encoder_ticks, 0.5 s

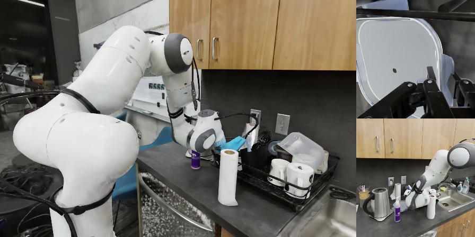R joints 23 46 -9 -111 21 184 -90, 702 133 37, 48 1 -87, -87 7 -48, 21. Camera -104 -398 517, 66 71 -24, 73 -68 0
2311,2567,1947,788,2290,4137,1026,21

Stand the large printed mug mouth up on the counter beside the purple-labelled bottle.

2320,2575,1947,792,2295,4132,1036,32
